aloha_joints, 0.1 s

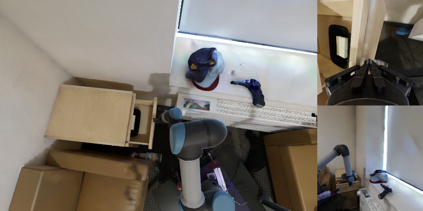R joints -201 -38 118 -173 -65 4, 562 35 -111, 18 37 -91, -38 -82 -42, 1. Camera 377 134 1226, 21 -12 -97, -51 -86 0
[-3.512, -0.661, 2.060, -3.012, -1.143, 0.076, 0.02]

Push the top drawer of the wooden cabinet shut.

[-3.448, -0.603, 1.979, -3.027, -1.046, 0.155, 0.01]
